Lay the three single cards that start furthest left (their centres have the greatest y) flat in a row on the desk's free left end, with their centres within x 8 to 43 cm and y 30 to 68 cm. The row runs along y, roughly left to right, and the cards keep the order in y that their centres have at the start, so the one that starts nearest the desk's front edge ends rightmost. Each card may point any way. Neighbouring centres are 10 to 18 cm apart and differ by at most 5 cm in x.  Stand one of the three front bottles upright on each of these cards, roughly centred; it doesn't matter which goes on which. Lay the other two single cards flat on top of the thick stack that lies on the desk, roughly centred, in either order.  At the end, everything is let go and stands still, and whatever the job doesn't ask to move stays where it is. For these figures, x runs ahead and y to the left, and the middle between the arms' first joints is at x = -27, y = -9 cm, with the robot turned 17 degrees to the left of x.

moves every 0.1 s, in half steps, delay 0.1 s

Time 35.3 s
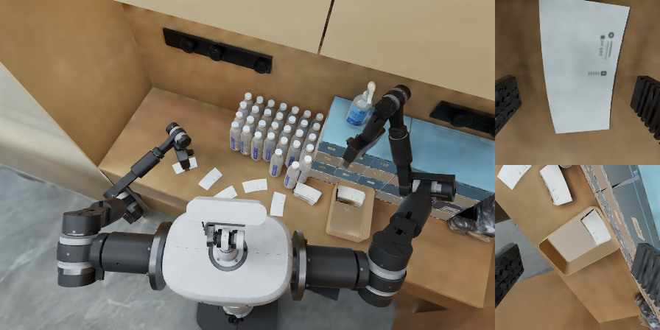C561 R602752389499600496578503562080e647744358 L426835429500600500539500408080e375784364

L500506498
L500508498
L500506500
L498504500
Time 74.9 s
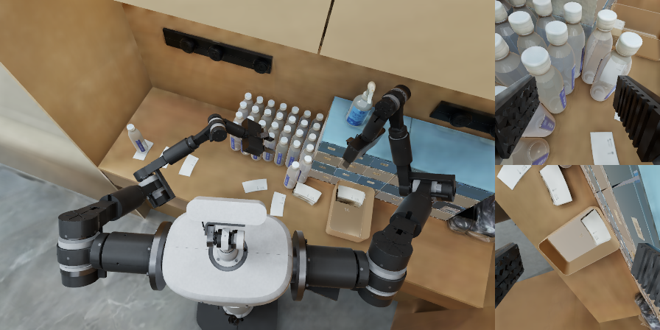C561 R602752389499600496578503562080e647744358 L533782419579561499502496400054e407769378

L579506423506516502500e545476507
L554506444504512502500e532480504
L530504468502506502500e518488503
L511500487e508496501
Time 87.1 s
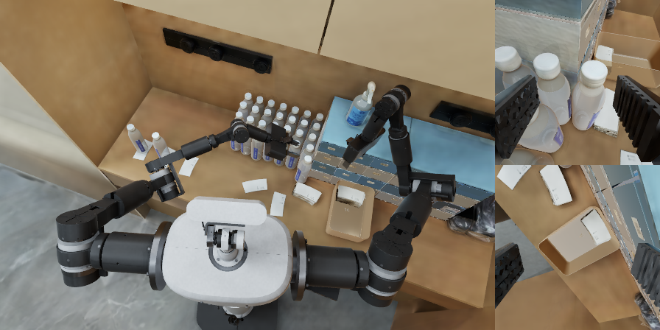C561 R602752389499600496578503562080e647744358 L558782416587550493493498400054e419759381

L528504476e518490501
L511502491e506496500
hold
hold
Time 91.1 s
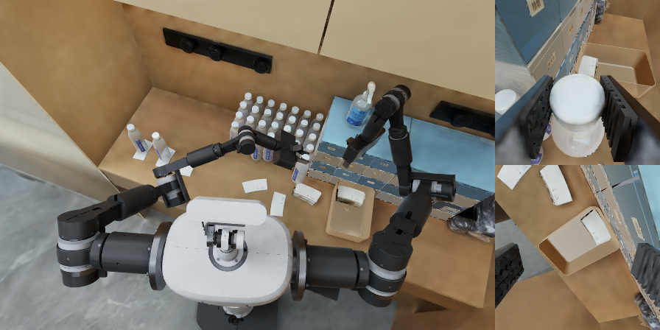C561 R602752389499600496578503562080e647744358 L563772401586551492491499400031e425763377

L487480485e496512494
L487480485e497512492
L491482485
L495490492
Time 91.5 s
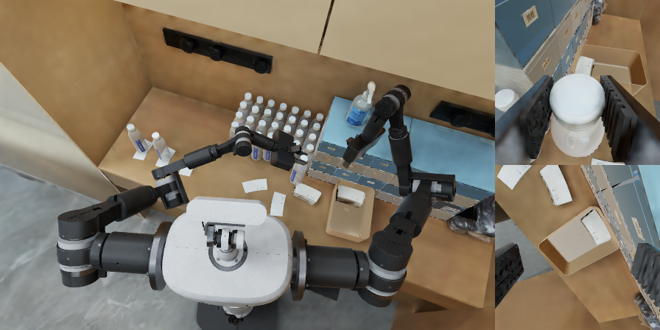C561 R602752389499600496578503562080e647744358 L561769398586551492491500400031e424765376

hold
hold
hold
L490502507e494504500
L464512528496498500490e478514497
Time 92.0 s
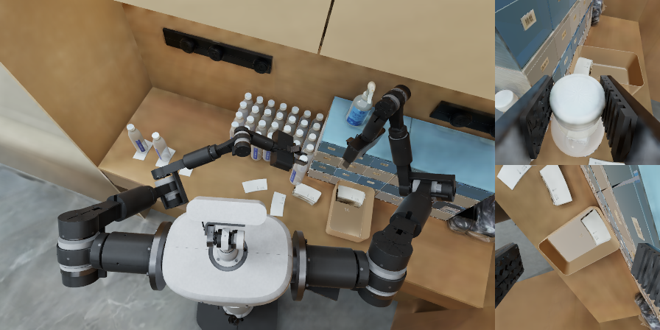C561 R602752389499600496578503562080e647744358 L560768398586551492491499400031e422766376

L428526555492494503490e456528495
L387540580488492503490e433540492
L352548590488492503490e415546488
L322552594488492503490e402550480
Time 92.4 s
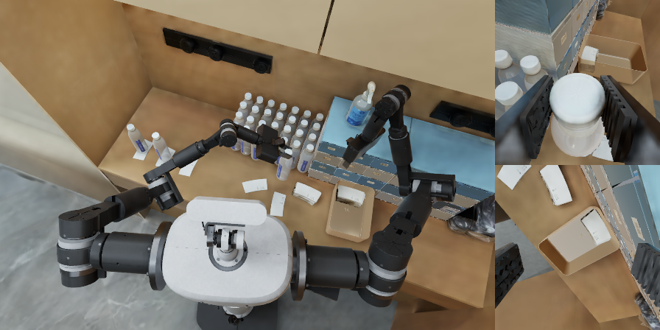C561 R602752389499600496578503562080e647744358 L542773409585552491494494400031e413771375

L294552592490492499490e390552471
L277552581494492498490e383550462
L262544566498492498490e381544456
L261532548502492498490e382536450
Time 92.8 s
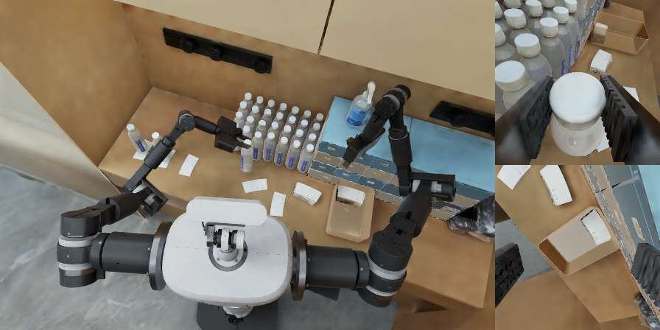C561 R602752389499600496578503562080e647744358 L499783426586550491497489401031e391781369

L267524528506494498490e388528447
L286514512508494499490e400520449
L312504501510496501490e415514452
L343500492512498501490e429508459
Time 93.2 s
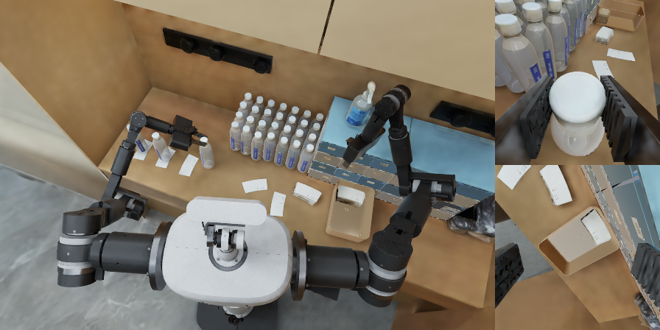C561 R602752389499600496578503562080e647744358 L453786430587550496499494400031e370787359

L387498490510498501490e448504467
L433500494e469502480
L474500498e487500493
L494500500
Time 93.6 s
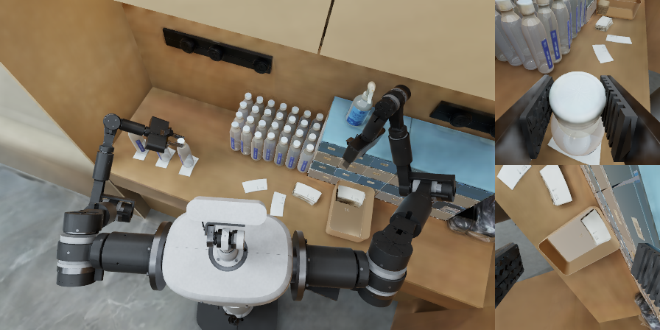C561 R602752389499600496578503562080e647744358 L433786428586550499500499400031e360787353

hold
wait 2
L500512500
L500524500
L500520500
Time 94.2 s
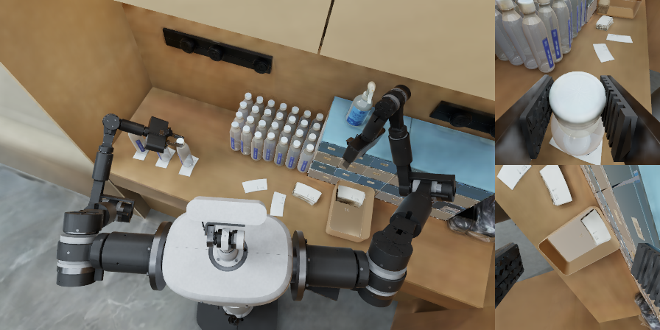C561 R602752389499600496578503562080e647744358 L432787429586550500500500400031e360787353

L502514498
L502510498
L500508500
L500506500
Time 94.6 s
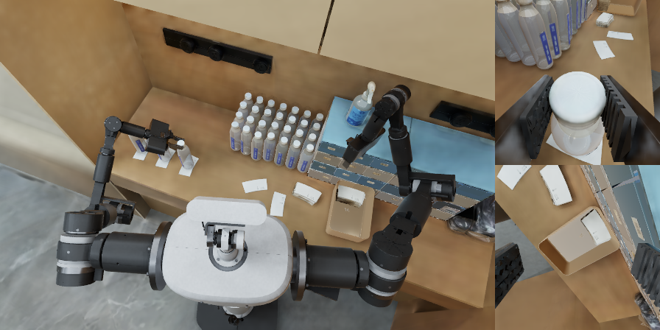C561 R602752389499600496578503562080e647744358 L432790428586550499500499400031e360789351

L500502500500500500524
L500502500500500500524
L500502500500500500511
hold
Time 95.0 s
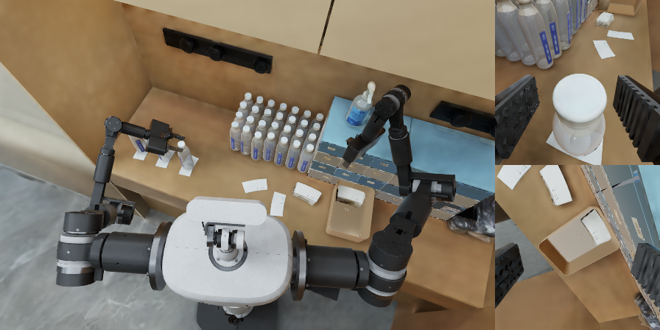C561 R602752389499600496578503562080e647744358 L432791428586550499500499400054e360789351

hold
hold
L496488500
L490478501
L488474501
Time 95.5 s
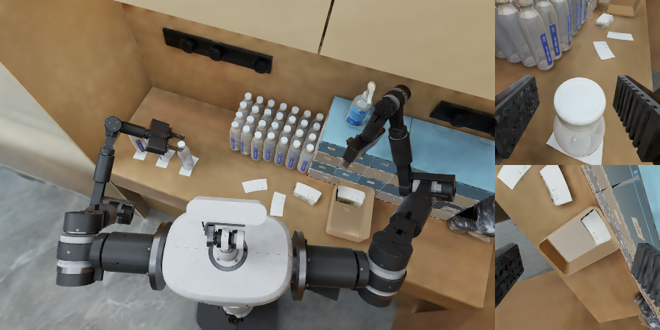C561 R602752389499600496578503562080e647744358 L432789428587550499499500400054e360788351

L486474501
L488474501
L488474503
L488472503
